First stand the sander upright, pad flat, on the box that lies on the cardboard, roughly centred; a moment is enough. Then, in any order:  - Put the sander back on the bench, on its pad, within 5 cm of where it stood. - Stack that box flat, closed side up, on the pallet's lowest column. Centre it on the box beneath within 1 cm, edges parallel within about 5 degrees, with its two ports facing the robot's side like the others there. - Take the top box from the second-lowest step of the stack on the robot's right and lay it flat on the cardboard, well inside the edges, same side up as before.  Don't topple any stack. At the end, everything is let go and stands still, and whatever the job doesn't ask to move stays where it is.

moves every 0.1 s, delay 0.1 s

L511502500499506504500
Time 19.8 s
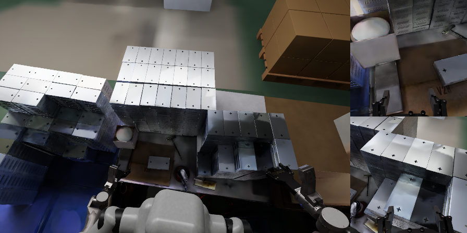C563 R613700281478558579596498528070e601704166 L416799302526557578595501468070e392717182

L521505499498513509500
L537506499497522514500
L548508499496528518500
L556507499497531519500
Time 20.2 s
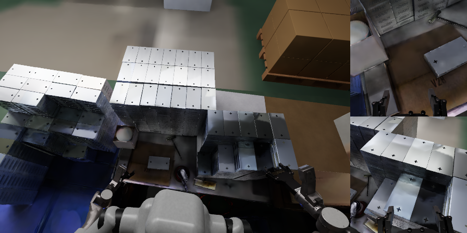C563 R613700281478558579596498528070e601704166 L426802300532565569584514447070e387716188

L558506499497533518500
L559506498497534517500
L559504499498534517500
L560502498498535516500
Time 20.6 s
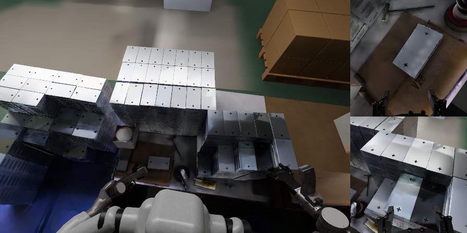C563 R613700281478558579596498528070e601704166 L448807297540578548544529415070e377719208

L561500498498535516500
L562498498499534516500
L566495498499534515500
L567495496499534515500
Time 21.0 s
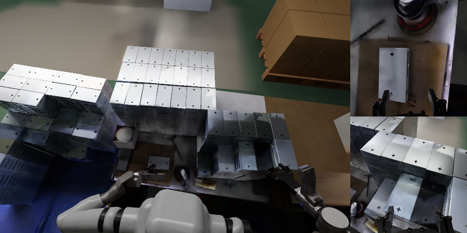C563 R613700281478558579596498528070e601704166 L470809293536590524490530405070e381731232

L565496496500534516500
L562499494500535516500
L560501494500535516500
L554505494501535515500e564479593
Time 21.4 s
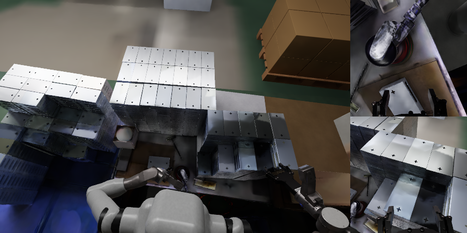C563 R613700281478558579596498528070e601704166 L491809288524597509446521418070e398744256

L549507496502536515500
L537509502504533514500
L533509501503530511500e561473539
L522508500502521508500
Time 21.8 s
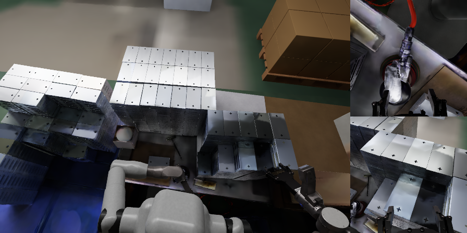C563 R613700281478558579596498528070e601704166 L513812283505600502409505459070e427735286

L517505502502515505500
L508503501501507503500e518489509
L503500501e508490507
L499499504
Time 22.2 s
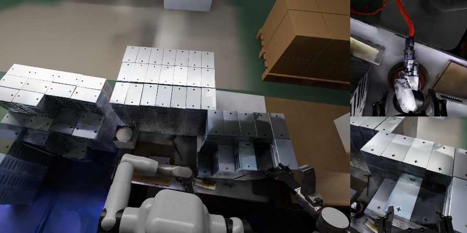C563 R613700281478558579596498528070e601704166 L518814282499600503403500476070e439730291

hold
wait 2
L500514500500502500500
L500528499500503500500
L498533497499502500485
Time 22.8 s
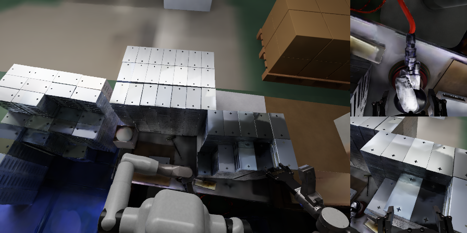C563 R613700281478558579596498528070e601704166 L519816283500600504403501477070e440729292

L499531497499501500485e510500500
L499518498500500501460e510493505
L498505503501500501460
L500499502500500500460
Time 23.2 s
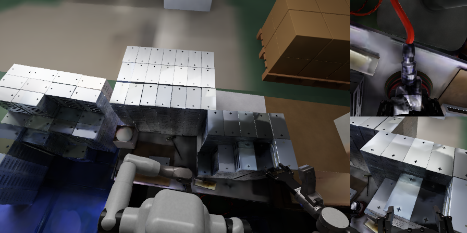C563 R613700281478558579596498528070e601704166 L518827282499600503402500478046e442730291

L500499501500500500460
L501500501500500500460
L501500501500500500460
L498484502
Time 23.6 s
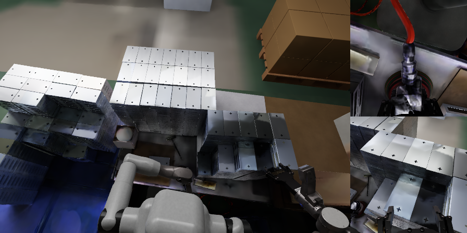C563 R613700281478558579596498528070e601704166 L518827282499600503402500478042e442729291

L497469502
L485460509
L474459515502500499490e472461518
L453468523e458455516
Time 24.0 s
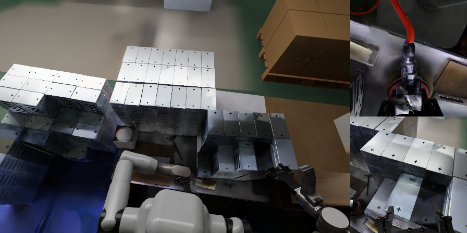C563 R613700281478558579596498528070e601704166 L513816283499600502402499478042e436723294

L444475530
L435486532
L436492530
L444499526e456473488
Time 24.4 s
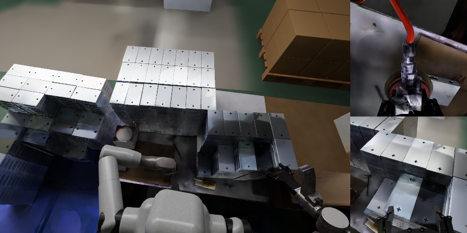C563 R613700281478558579596498528070e601704166 L491808295499600503402500478042e417710297

L452503523e467477489
L469506515
L480510510
L492513505
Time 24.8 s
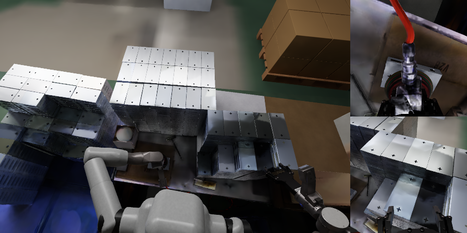C563 R613700281478558579596498528070e601704166 L475810303499600504402500478042e404703293

L494516503
L497517501
L499517500
L500510499500500500514
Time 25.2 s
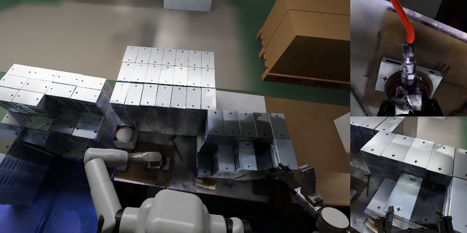C563 R613700281478558579596498528070e601704166 L473816304499600504403500478042e404705293

L500504499500500500509
L501500501500500500507
hold
hold
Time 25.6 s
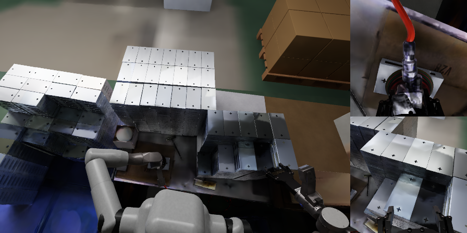C563 R613700281478558579596498528070e601704166 L473818304499600504403500477050e405706293

hold
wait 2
L500501499499501500460
L500501499499501499460
L500500500499500499460
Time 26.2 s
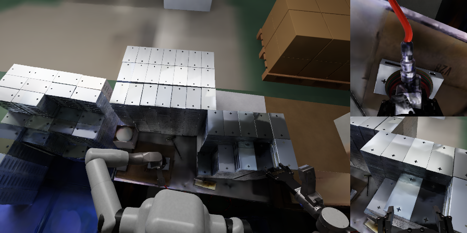C563 R613700281478558579596498528070e601704166 L473818304499600504402500478042e405706293

L501500500499500500460
L504485498500500500460
L506470496
L528469489
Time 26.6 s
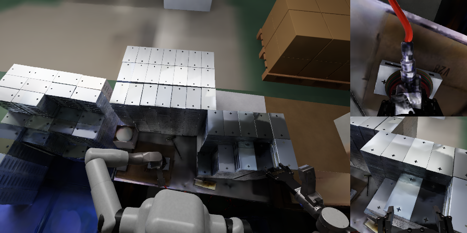C563 R613700281478558579596498528070e601704166 L473815302498600502402499478042e406706293

L548476486
L564488475
L567496472
L566507471
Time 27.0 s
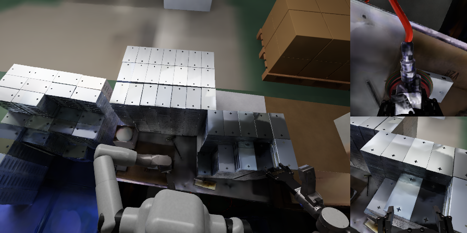C563 R613700281478558579596498528070e601704166 L491808295498600503403499477042e417707297

L566513472e567516508
L554521476e559515502
L544526483
L522526491
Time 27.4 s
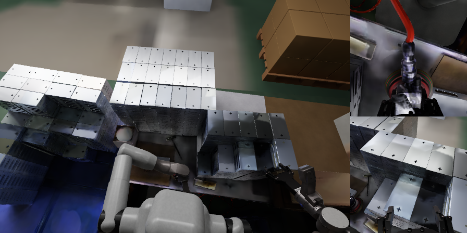C563 R613700281478558579596498528070e601704166 L512813284500600503402500478042e439713299

L510523496
L501520500
L501517501
L502509500500500500519
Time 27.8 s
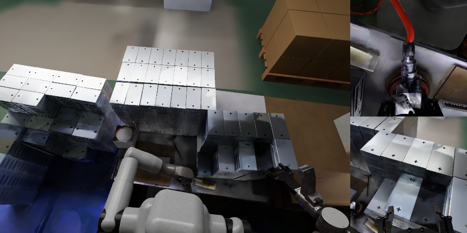C563 R613700281478558579596498528070e601704166 L517824282499600503403500478042e446720296

L502503500500500500519
L501500500500500500517
hold
hold
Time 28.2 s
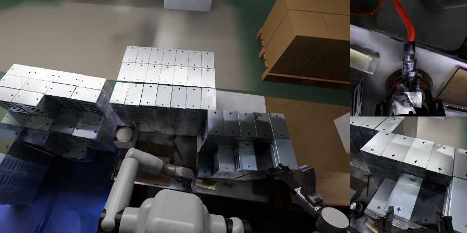C563 R613700281478558579596498528070e601704166 L518826282499600503403500478059e447721296

hold
L500484500499500500510
L500469500499500500510
L494460505499493497507
L487461507497486496500
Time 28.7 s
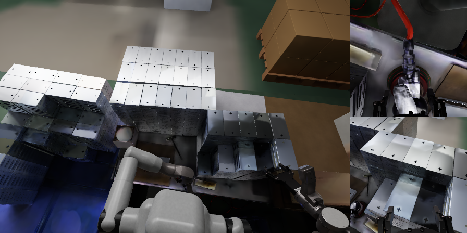C563 R613700281478558579596498528070e601704166 L518820281499600502402499478068e446718297

L474472510494473493500
L468482511492464490500
L461489510490461490500e426511477
L463489508489461490500e430512467
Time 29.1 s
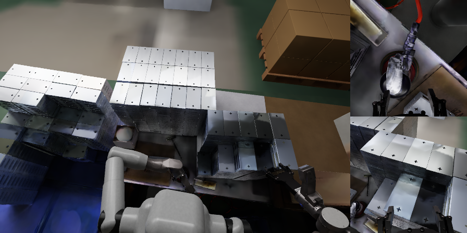C563 R613700281478558579596498528070e601704166 L508808286511599495421505439069e423717295

L464492510490460490500
L465496510490460489500
L467501509493460490500
L470505510496459492500
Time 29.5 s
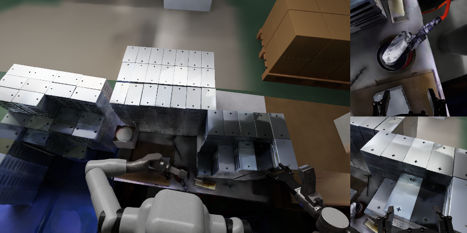C563 R613700281478558579596498528070e601704166 L495805291530595493467503406069e398724279

L475508506499460492500
L476510505502459493500
L478513502502459494500
L480515502502459494500
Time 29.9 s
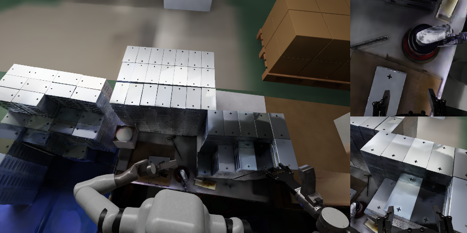C563 R613700281478558579596498528070e601704166 L485807298538591516526506404069e388734255

L482517502502459494500
L482518502502459493500
L483520502502459493500
L481521502501458493500
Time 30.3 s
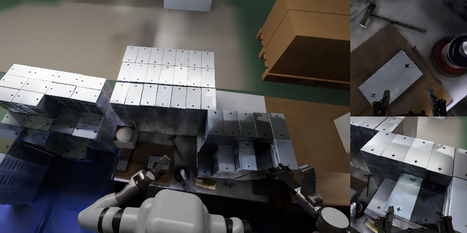C563 R613700281478558579596498528070e601704166 L477813302529586543576507435069e395747228

L485519501501463494500
L486517502501468495500e541511469
L491512502501477496500e529507482
L494509501501484497500
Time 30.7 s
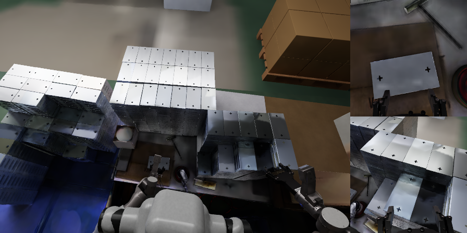C563 R613700281478558579596498528070e601704166 L471819305511583555598501479069e411753210

L497505500500492499500
L499503499
hold
hold
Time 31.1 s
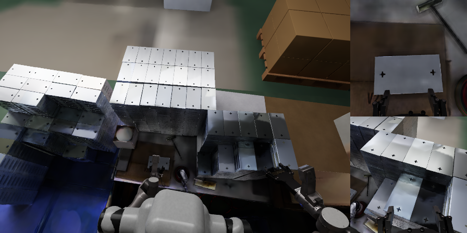C563 R613700281478558579596498528070e601704166 L470821305506582557599500490069e416754207

hold
L503502514
L507505529
L511506549502499499500
L513508560
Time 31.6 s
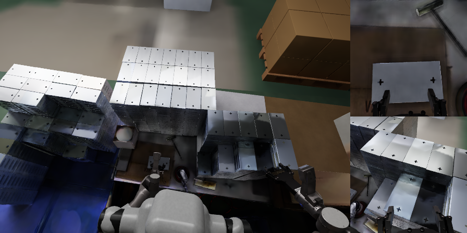C563 R613700281478558579596498528070e601704166 L472823312506583556599500490069e419757213

L512512555
L510514545
L505523525
L503528513
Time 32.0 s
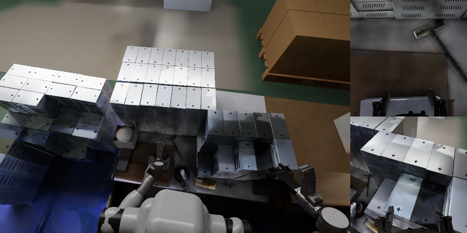C563 R613700281478558579596498528070e601704166 L477828330506582557600499491069e427761228

L503525492499504501500
L506516481498509501500
L506508471497514501500
L506504466496518501500
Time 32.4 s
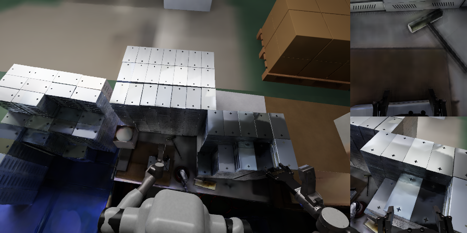C563 R613700281478558579596498528070e601704166 L479836328510582556598499483069e425761230

L504503463496519502500
L502502464497519502500
L500501465497520502500
L497502465496520502500
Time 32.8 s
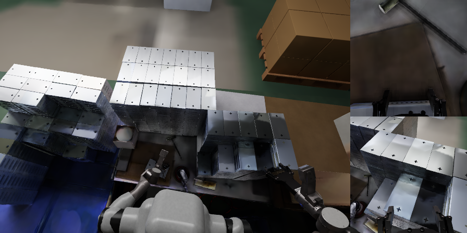C563 R613700281478558579596498528070e601704166 L480837314523585548591500458069e412757228

L494502466497519502500
L493502467497519503500
L491501467497520503500
L489500469497520503500
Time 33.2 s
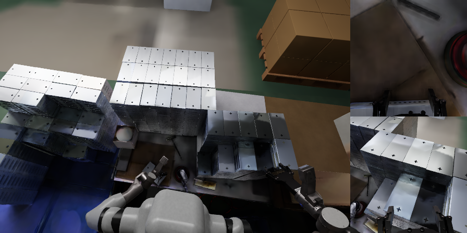C563 R613700281478558579596498528070e601704166 L478837301532588536576500435069e399750230

L486500473498518503500
L486501474498518503500
L486501477498515503500
L487500482499512502500
